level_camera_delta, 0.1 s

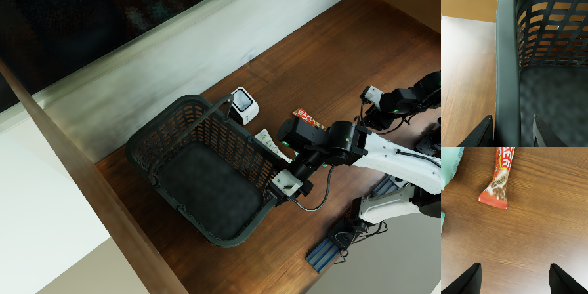R 494 846 536, -35 89 29, 62 -1 78, 48. L 132 724 216, -53 72 -45, -72 -10 69, 30. Camera 1011, -1 89 45, 100 1 0

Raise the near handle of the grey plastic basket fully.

R500500500500500500501 L504503498500499501501
